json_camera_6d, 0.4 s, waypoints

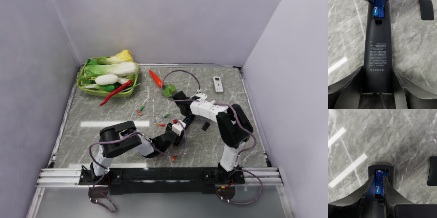R 164 27 1059, 40 -4 92, 78 54 -32, 16. L 81 131 1020, 57 -44 69, 78 54 -31, 47. Camera 953, 2 -52 -85
{"right": {"position": [0.164, 0.027, 1.059], "rotation": [0.482, -0.841, -0.247, 0.781, 0.540, -0.315], "gripper": 0.016}, "left": {"position": [0.081, 0.131, 1.020], "rotation": [0.235, -0.719, -0.654, 0.785, 0.537, -0.309], "gripper": 0.047}}

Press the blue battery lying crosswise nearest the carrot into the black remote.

{"right": {"position": [0.165, 0.016, 1.046], "rotation": [0.517, -0.842, -0.151, 0.783, 0.537, -0.313], "gripper": 0.017}, "left": {"position": [0.081, 0.131, 1.019], "rotation": [0.235, -0.719, -0.654, 0.785, 0.537, -0.309], "gripper": 0.002}}
